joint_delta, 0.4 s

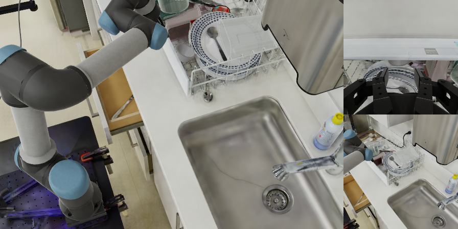R joints -145 -79 96 -126 -103 212, 469 423 213, 40 -1 -92, 0 100 -1, 44. Camera 132 -587 1419, 17 47 -86, 94 -34 0

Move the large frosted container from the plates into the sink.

R497527470487479508499
